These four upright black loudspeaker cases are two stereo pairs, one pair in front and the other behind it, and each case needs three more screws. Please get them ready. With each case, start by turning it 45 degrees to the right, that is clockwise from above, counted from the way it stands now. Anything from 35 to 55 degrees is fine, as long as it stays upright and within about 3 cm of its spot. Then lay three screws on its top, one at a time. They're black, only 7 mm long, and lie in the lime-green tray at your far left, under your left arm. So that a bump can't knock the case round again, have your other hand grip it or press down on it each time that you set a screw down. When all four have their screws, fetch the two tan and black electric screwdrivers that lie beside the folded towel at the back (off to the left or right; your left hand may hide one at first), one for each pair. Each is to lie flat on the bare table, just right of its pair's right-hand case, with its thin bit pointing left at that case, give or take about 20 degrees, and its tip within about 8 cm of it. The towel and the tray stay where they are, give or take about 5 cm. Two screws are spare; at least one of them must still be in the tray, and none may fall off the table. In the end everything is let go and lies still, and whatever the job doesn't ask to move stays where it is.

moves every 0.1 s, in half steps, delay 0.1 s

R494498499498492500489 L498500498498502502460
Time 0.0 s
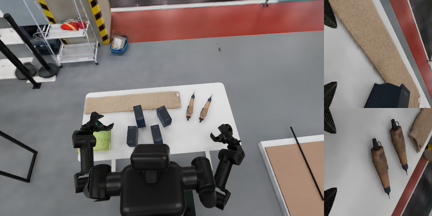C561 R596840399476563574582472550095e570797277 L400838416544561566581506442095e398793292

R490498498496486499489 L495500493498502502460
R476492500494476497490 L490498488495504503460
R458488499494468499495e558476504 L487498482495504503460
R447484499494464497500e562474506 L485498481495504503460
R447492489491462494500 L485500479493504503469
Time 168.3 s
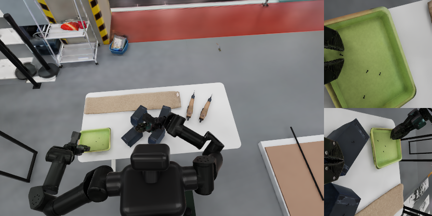C561 R451823387420560508509499600000e570782335 L362852365513589544596500473016e367759263

R502506498
R502506498
R502506498
R502506498
R502506498
R502506498
R502506498
R502506498 L500502498500498500483
R502506498 L500502498500498500483
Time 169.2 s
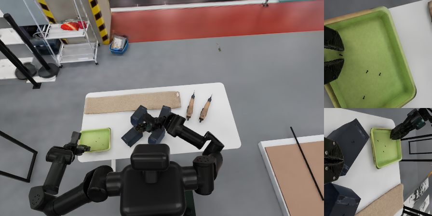C561 R451823387420560508509499600000e570782335 L362852365513589544596500473010e368759263

R502506498 L501502496500500500490
R502506498 L499504496
R502506498 L499504496
R502506498 L499502496
R502506498 L499502496
R502506498 L499504496
R502506498 L501504496
R502506498 L501502496
R502506498 L501502496
R502506498 L501504496
R502506498 L501504496
R502506498 L501502496
R502506498 L503484496
R502506498 L507466497
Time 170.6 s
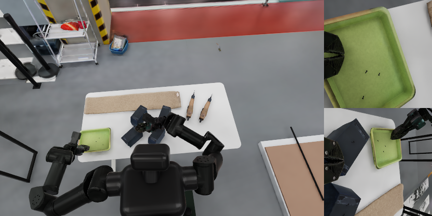C561 R451823387420560508509499600000e570782335 L362852364512589543596500473002e368759263

R502506498 L527454509
R502506498 L544454515
R502506498 L558458516
R502506498 L564458517502506498498
R502506498 L568458519502514498498
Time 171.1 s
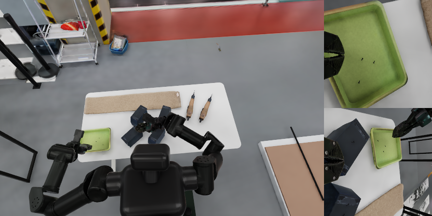C561 R451823387420560508509499600000e570782335 L372843365513590542596499472002e368758263

R502506498 L566458519504522501498
R502506498 L566462517504526501498
R502506498 L567466511502528500498
R502506498 L569468511500530500498
R502506498 L569466513500532498498
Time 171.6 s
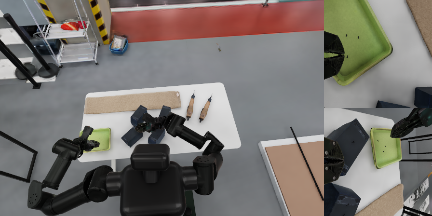C561 R451823387420560508509499600000e570782335 L389835367521590539588500452002e365754267

R502506498 L569468513502534498498e487476532
R502506498 L567470511502534500498e486474534
R502506498 L571470512502534500498
R502506498 L569468513502534500498
R502506498 L569470511500534500498
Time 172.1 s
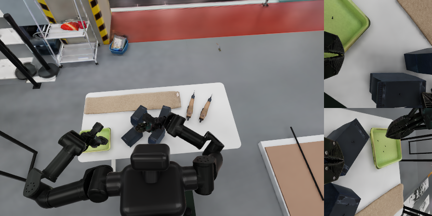C561 R451823387420560508509499600000e570782335 L406829370533589531570500429002e361748276

R502506498 L569472511502534500498
R502506498 L567470513502532500498
R502506498 L571470514502532498498
R502506498 L578470519505532497498
R502506498 L572474516504528499498
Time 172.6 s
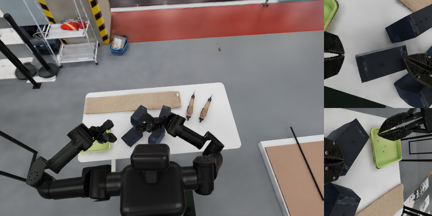C561 R451823387420560508509499600000e570782335 L422824371540590520547499412002e362748287

R502506498 L549480510502518498498
R502506498 L541484509502514498498
R502506498 L539488508502512498498
R502506498 L543490507502512498498
R502506498 L532490505502508498498
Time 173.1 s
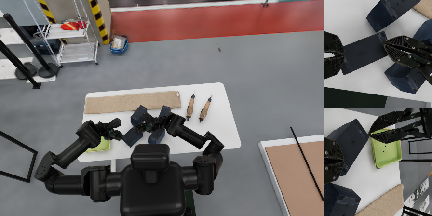C561 R451823387420560508509499600000e570782335 L433822373542589516535500406002e365755294

R502506498 L524498504
R502506498 L518504503
R502506498 L516506501
R502506498 L513506504
R502506498 L510502504
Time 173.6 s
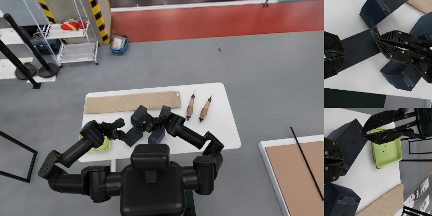C561 R451823387420560508509499600000e570782335 L437823373543589515534500406002e366757296

R502506498 L506504503
R502506498 L502506502
R502506498 L502508500
R502506498 L502502500
R502506498
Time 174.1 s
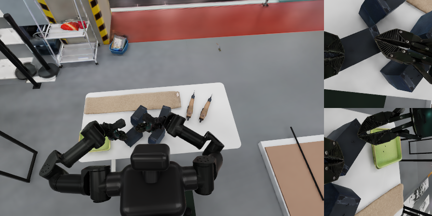C561 R451823387420560508509499600000e570782335 L437825373543589515534500406002e367758297

R502506498
R502506498
R502506498
R502506498
R502506498
R502506498
R502506498 L502498502500500500515
R502506498 L502498500500500500515
R502506498 L500490500500500500512
R502506498 L500482500500500500505
R502506498 L500476500
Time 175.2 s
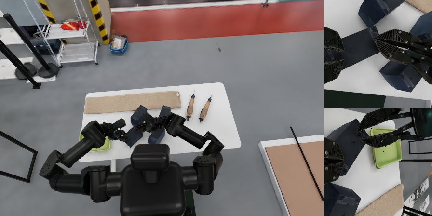C561 R451823387420560508509499600000e570782335 L438823373543589516534500406015e367758297

R502506498 L500474500
R502506498 L500482500
R502500498 L500486500
R502494498 L498488498
R502488498 L498490500
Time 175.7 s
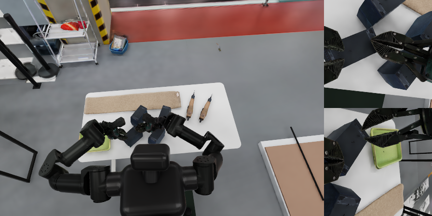C561 R451823387421560508509500600000e570781335 L438819374543589516534500406016e367757298

R500484502 L498496500
R499478504
R497474506
R497476508
R497482508
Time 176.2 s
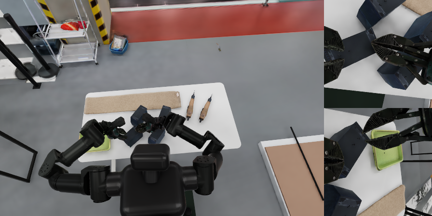C561 R451821386421561507510501600000e570781336 L438819374543589516534500406016e367757298

R497486508
R497486508
R497486508
R497488504
R498494502
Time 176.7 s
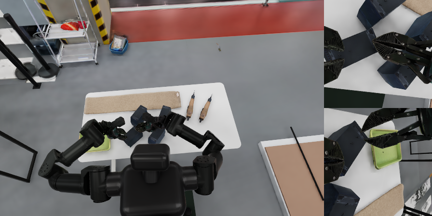C561 R451820387421561508510500600000e570781336 L438819374543589516534500406016e366757298

hold
hold
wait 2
L490502500500496500500
L478506498500490500500
L458514497500484502500
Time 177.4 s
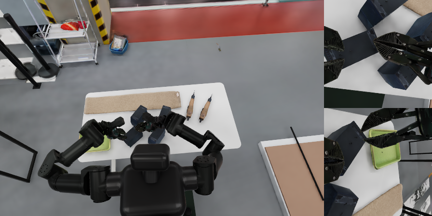C561 R451820387421560508509500600000e570781336 L436819374543589517537500407016e366756295

L446518495498482502500
L438522494498480500500
L432524495500478500500
L430528493500478502500
L432530493500478502500
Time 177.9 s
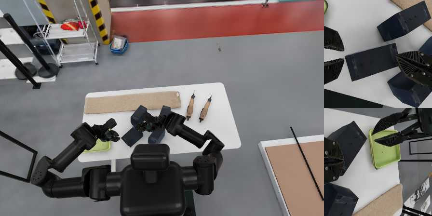C561 R451820387421560508510500600000e570781336 L419824373538589525554501416016e362751285

L433532491498478500500
L433532491498478500500
L433536491498478502500
L437536490498478502500
L439538490498478500500e510526463
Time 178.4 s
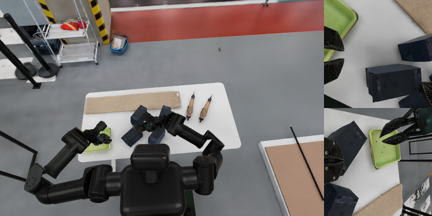C561 R451820387421560508510500600000e570781336 L404831371533589531568501426016e362748277

L442540493500478498500e514534464
L444546493500478500500
L446546493500480500500
L468530497500488500500
L478530498500490500500
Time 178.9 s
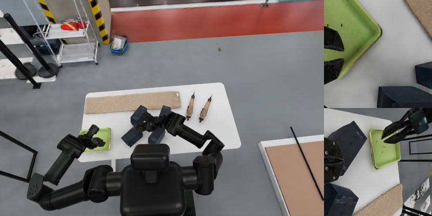C561 R451820387421560508510500600000e570781336 L392841370528589536579500438016e364754271

L480534499500490500500
L480536497500488500500
L486522500500492500500
L494520501
L496520501
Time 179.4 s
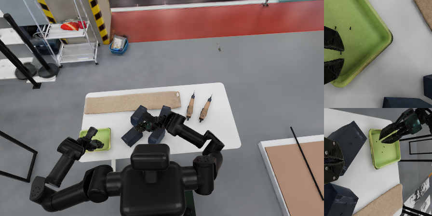C561 R451820387421560508510500600000e570781336 L389847370526589537582499443016e365757270

L496522499500498500500
L496518501
L498514502502496502500
L498514502
L500516498
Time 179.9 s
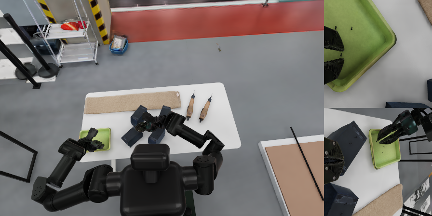C561 R451820387421560508510500600000e570781336 L389851370525589538583500445016e366759270

L498514500
L498508502
L498504502
L496504499
L496502499
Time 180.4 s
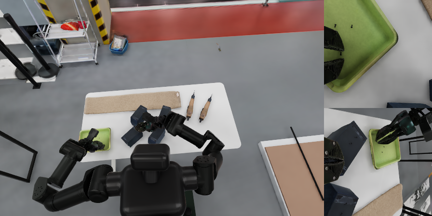C561 R451820387421560508510500600000e570781336 L389852370525589538583500445016e367760270

L496504499
L498504500
L498502500
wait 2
R500506500 L498502498498500500484
R498512500 L498502498498500500484
R498516500 L498504498500500500490
R497520493 L496504497500500500495
R497520493 L496504497498500500495
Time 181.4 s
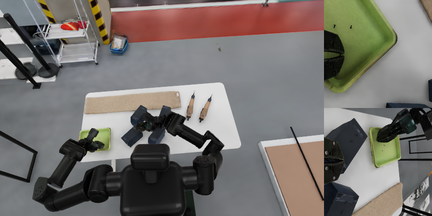C561 R451821388420560509510499599000e570781336 L389852370526589539583500445006e367760270

R497520493 L496504497498500500495
R499514494 L496504497
R499508492 L497504495
R499508492 L497504495
R499508492 L497504495
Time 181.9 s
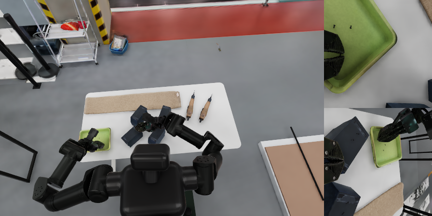C561 R450823388420560508510499600000e570781336 L389852370526589538583500445006e366759271

R499508492 L499504496
R499508492 L497504495
R501508492 L497504495
R501506494 L497504495
R501506494 L497504495
R501506494 L497504495
R501506494 L501484496
R503506496 L503464496500502500495
R503506496 L527444509504508499495
R503506496 L544442513504510499495
R503506496 L556444515505512497495
R503506496 L556444517505512497495
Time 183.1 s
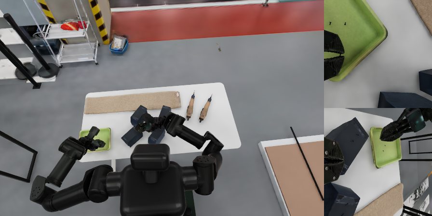C561 R450823388420560508510499600000e570782335 L396842371528588538580500441006e365757271

R503506496 L558448518505512497495
R503506496 L560450518507512497495
R503506496 L562452516505512497495
R503506496 L562452516505512497495
R503506496 L562452520507514497495
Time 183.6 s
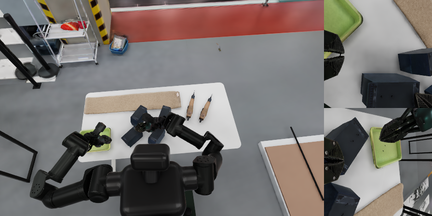C561 R450823388420560508510499600000e570782335 L412830374535586537574500432006e365757277

R503506496 L564454519505514497495
R503506496 L564456517505512497495e509518534
R503506496 L568456519507512495495e510524536
R502506498 L572460518505514495495
R502506498 L570462516503514494495
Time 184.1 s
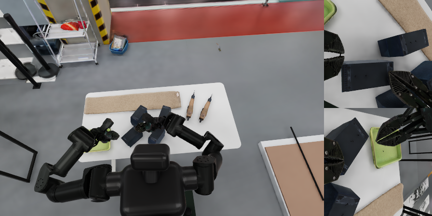C561 R450823388420560508510499600000e570782335 L425822377539585536567500426006e366761285

R502506498 L574464516505514495495
R502506498 L572470516505512495495
R502506498 L547480512505508497495
R502506498 L537492512505508497495
R502506498 L539500510503508496495
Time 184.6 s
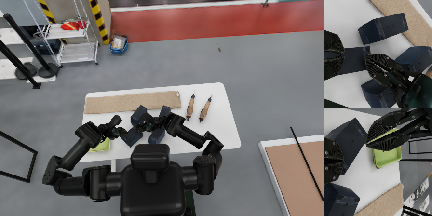C561 R450823388420560508510499600000e570782335 L440817381546582535560500420006e370765294

R502506498 L543502507501508496495
R502506498 L528498505e501494518
R502506498 L514506502e493486507
R502506498 L504514503500502500495
R502506498 L504516499500504498495
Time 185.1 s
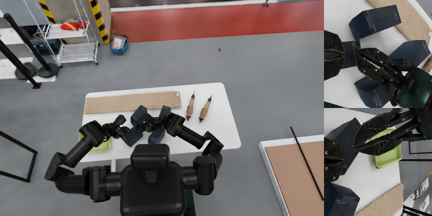C561 R450823388420560508510499600000e570782335 L445820382548581534558500419006e371765297

R502506498 L502512500
R502506498 L500514498
R502506498 L502512498
R502506498 L502512498
R502506498 L502510498
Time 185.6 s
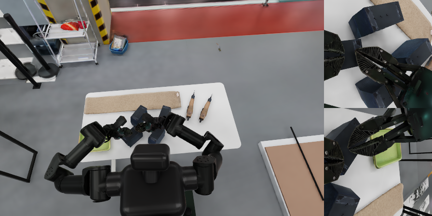C561 R450823388420560508510499600000e570782335 L446823382548581534557500418006e370765296

R502506498 L502504498
R502506498
R502506498
R502506498
R502506498
R502506498
R502506498
R502506498
R502506498 L500498500500500500514
R502506498 L500498500500500500512
R502506498 L500490500500500500509
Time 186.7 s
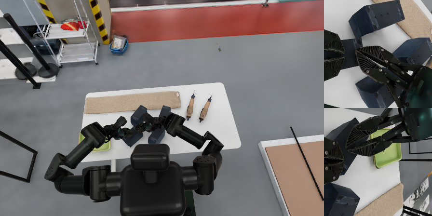C561 R450823388420560508510499600000e570782335 L446824382549581533557500418014e371765296

R502506498 L500482500
R502506498 L500474502
R502506498 L500474500
R502506498 L502482500
R502500498 L502488500
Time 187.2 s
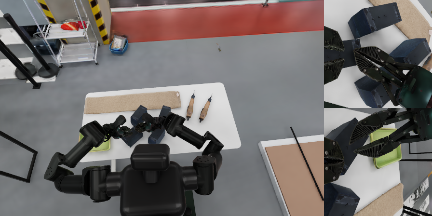C561 R450823388420560508510499600000e570782335 L446819382548581533557500418016e370765297

R502494498 L502488500
R502488498 L502490502
R502484502 L502496502e493488503
R501478506 Le493486503
R501474508 L496502499
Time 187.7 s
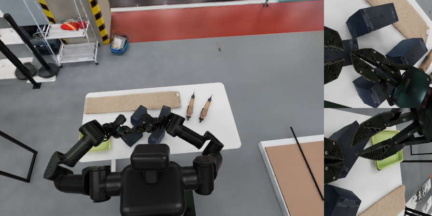C561 R451822386421561507509501600000e570781336 L446818382549581533557500418016e370764298

R498478510
R500484510
R500488510
R500488510
R500488510
R500488510
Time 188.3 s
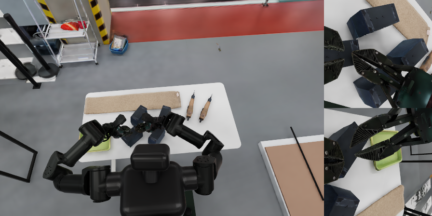C561 R450821387421561507509500600000e570781336 L446818382549581534557500418016e369763298

R499490506
R499494504
hold
hold
hold
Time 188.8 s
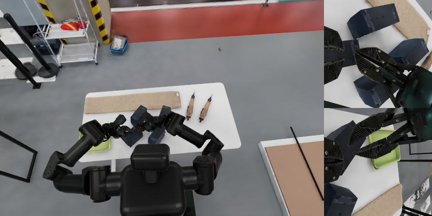C561 R450820387421560508509500600000e570781336 L446818382549581533557500418016e369763298

hold
R504484503500504500540 L498496502500500500540
R506466503500508498540 L494494501500500500540
R522460514500516498540 L489490502500498500540
R535462522500522498540 L488488502500498500526
R548478526498524498532 L486488502500498502515
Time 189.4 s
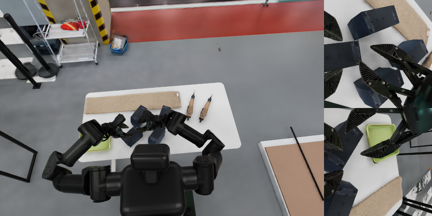C561 R455813391423562517521499598048e571781336 L444816382548581534558500418063e369761297

R556488528497524495521 L486486502500498502506
R564498533497526495509 L488484502
R561498534499526496500 L485484504e488478498
R564506531497526495500 L486486502500498500500e488476498
R562504530496526497500 L481486505
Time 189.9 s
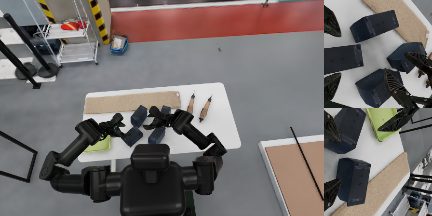C561 R471811400432565533543499590069e572784331 L441813382547581534558500419069e367758297

R558506530496526497500 L483486503500496500500
R554506529496524497500 L485484506
R554508529496524497500 L483488503
R556510530496526497500 L483488503498498500500
R556510530496526497500 L483486503
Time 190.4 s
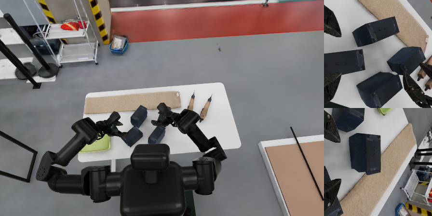C561 R487813409444569546563499577069e571787327 L437809383547581535560500420069e365755296

R556510530496526497500 L485484504500496502500
R556512531496526499500 L485484504
R556516530494526499500e491508494 L487484504e490474498
R558518530494528497500e492504499 L485484504500498500500e488470496
R558516532494528497500 L479488505
